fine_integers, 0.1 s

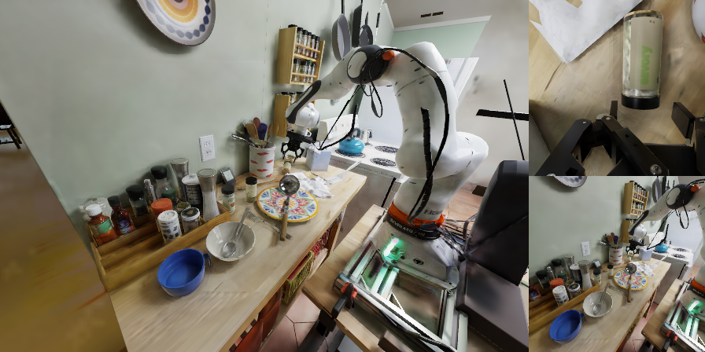R 634 -197 55, 7 22 -97, 81 55 18, 65. Camera 7 633 457, 63 -63 -45, -69 -73 5
63424,-19659,5534,-14260,-27348,-3534,6479

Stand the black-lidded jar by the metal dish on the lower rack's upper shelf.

63667,-18766,3236,-14171,-27589,-3554,6440
